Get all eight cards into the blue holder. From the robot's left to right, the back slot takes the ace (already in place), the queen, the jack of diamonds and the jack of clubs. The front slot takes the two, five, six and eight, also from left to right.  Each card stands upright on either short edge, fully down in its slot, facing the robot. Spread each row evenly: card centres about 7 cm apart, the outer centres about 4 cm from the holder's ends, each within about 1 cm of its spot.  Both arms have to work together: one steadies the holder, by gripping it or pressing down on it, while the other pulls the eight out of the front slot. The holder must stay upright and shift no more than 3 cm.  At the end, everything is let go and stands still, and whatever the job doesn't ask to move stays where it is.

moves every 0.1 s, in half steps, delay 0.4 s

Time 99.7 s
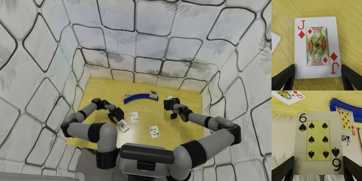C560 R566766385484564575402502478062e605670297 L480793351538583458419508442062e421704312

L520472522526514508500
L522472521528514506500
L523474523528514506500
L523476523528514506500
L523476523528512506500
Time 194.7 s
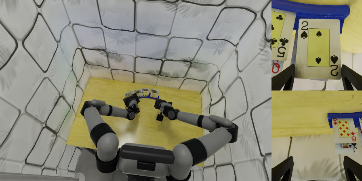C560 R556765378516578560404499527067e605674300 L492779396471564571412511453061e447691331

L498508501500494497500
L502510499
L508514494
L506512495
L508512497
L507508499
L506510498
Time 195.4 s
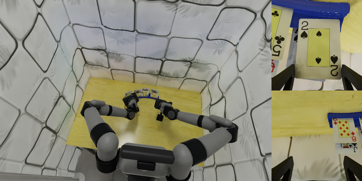C560 R556765378516578560404499527067e605674300 L490779397469563571414512451061e447692331

L509512495497500502500
L512514496495500504500
L514516495494502505500
L514516492493502508500
L513518490493502508500
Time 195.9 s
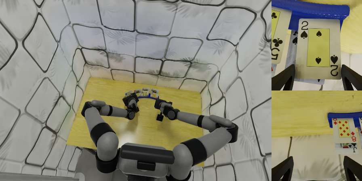C560 R556765378516578560404499527067e605674300 L490780399468563571414512450061e448693331

L514518489492502506500
L511516489492502503500
L510516487494502502500
L507516487494502502500
L509516485494502502500
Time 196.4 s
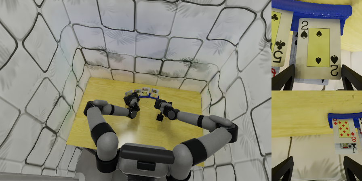C560 R556765378516578560404499527067e605674300 L492780400465562570414508450061e450694332

L509516485494502502500
L509516485496502501500
L509514485
L506514485494502499500
L506514485
L505514486
L505514486
L505514486
L503514488
L503514488
L503514488
L505514486
L503514488
L503514488
L503514488
L500504490499502498500
L495494494502502499500
L495488494504502495500
L492482496507502492500
L495480494507500492500
L497480490507498492500
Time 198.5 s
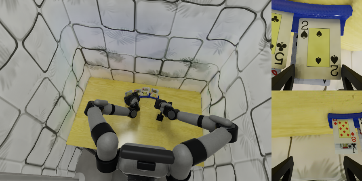C560 R556765378516578560404499527067e605674300 L492780400466562570413508451061e450694332

L502484496506500495500
L500488500
L500490500
L498494504
L497496510
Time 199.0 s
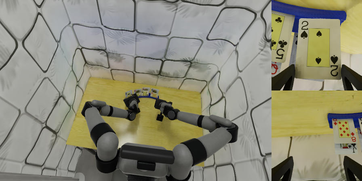C560 R556765378516578560404499527067e605674300 L493779395470563571414514452061e447693331

L496496511
L497498510
L503500508
L505498509
L506494508
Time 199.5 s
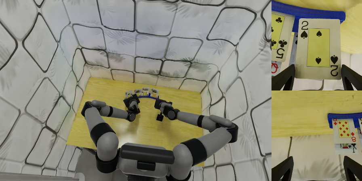C560 R556765378516578560404499527067e605674300 L492780396469563572414513451061e447693331

L506490508
L505490509
L506490508
L505490509
L503492508
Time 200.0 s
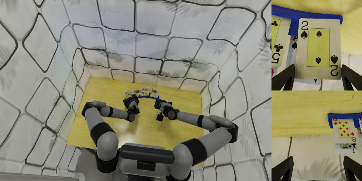C560 R556765378516578560404499527067e605674300 L491781395469563571414513451061e447694331

L502494506
L501496504
L501496502
hold
hold
hold
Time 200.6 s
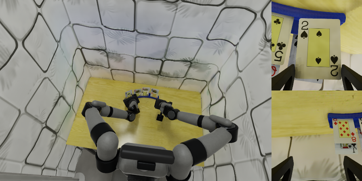C560 R556765378516578560404499527067e605674300 L492780396470562572414514452061e447694331

L503494498497500500500
L506486498496500501500
L509480495
L506478495495500504500
L500492497
L491504502
L485512504
L486512505
L488514504
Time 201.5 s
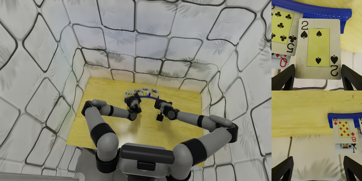C560 R556765378516578560404499527067e605674300 L496776396471563572413514453061e448692331

L490516503
L493512501
L496508498
L495506496
L495506496
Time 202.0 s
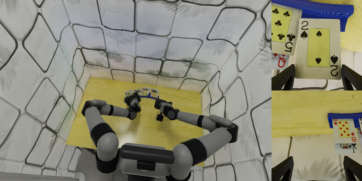C560 R556765378516578560404499527067e605674300 L494777398470563572413513453061e448692331

L495506496
L498506497
L498504497
hold
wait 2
L493504501
